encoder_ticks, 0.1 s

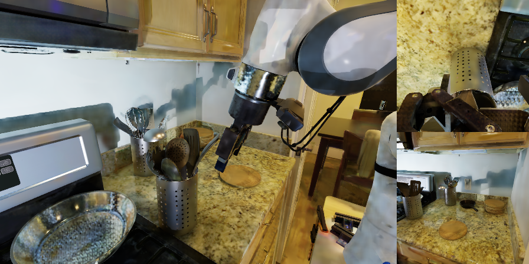R joints 7 -46 25 -163 18 136 8, 335 175 246, 28 4 -96, -15 99 0, 87. Camera 137 550 460, 57 -76 -32, -80 -60 1
2131,1529,2329,192,2251,3595,2142,87

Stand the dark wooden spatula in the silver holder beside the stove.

2123,1528,2310,236,2240,3512,2118,88
